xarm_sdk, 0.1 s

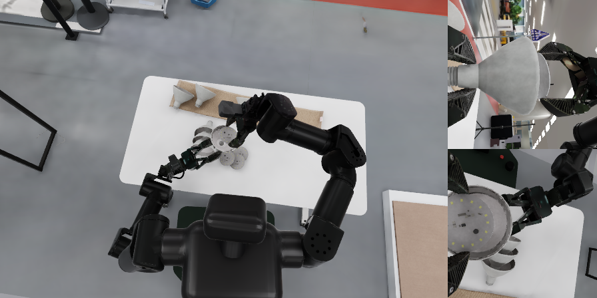R 414 13 305, -9 44 -89, 99 10 -6, 77. L 405 44 211, 44 -89 13, -89 -46 -7, 32. Camera 13 33 1354, 31 -1 -95, 2 -100 1
right.set_servo_cartesian([414.0, 12.9, 304.9, -176.4, -26.6, 94.2])
right.set_gripper_position(683)
left.set_servo_cartesian([404.6, 44.0, 211.3, -26.6, -81.3, 143.5])
left.set_gripper_position(290)

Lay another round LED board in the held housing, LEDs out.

right.set_servo_cartesian([408.3, 21.2, 304.8, -176.5, -27.3, 93.7])
right.set_gripper_position(589)
left.set_servo_cartesian([404.6, 43.9, 211.3, -26.8, -81.3, 143.7])
left.set_gripper_position(0)
